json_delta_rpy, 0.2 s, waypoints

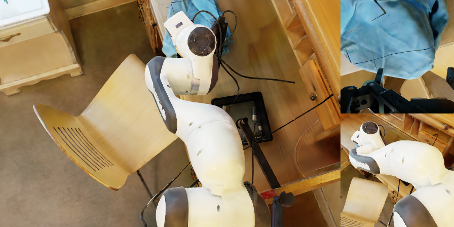R 790 -237 138, 44 0 -90, -83 40 -40, 88. Camera 290 -54 1265, 24 -7 -97, -28 -96 0

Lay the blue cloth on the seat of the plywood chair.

{"arm": {"position": {"x": 16.6, "y": -4.2, "z": -51.5}, "rotation": {"roll": -0.8, "pitch": -0.5, "yaw": -0.7}}}
